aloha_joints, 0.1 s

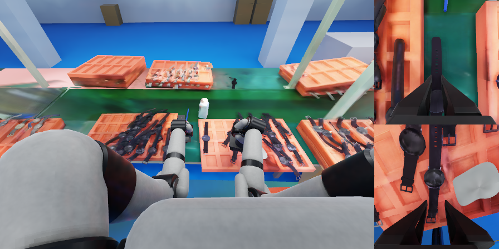R joints 7 -19 11 -103 -1 85 19, 493 -185 54, 19 -7 -98, -32 -95 0, 38. L joints -2 -17 0 -78 -13 58 3, 591 97 29, 46 0 -89, -2 -100 -1, 19. Torso joints 703. Base. Camera 64 58 683, 70 1 -72, 0 -100 -2
[-0.033, -0.295, 0.001, -1.365, -0.234, 1.007, 0.058, 0.21, 0.125, -0.334, 0.198, -1.804, -0.020, 1.488, 0.330, 0.42, 0.703, 0.000, 0.000, 0.000]

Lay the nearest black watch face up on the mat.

[-0.034, -0.302, 0.005, -1.320, -0.234, 0.978, 0.056, 0.06, 0.125, -0.341, 0.196, -1.809, -0.026, 1.486, 0.330, 0.43, 0.703, 0.000, 0.000, 0.000]
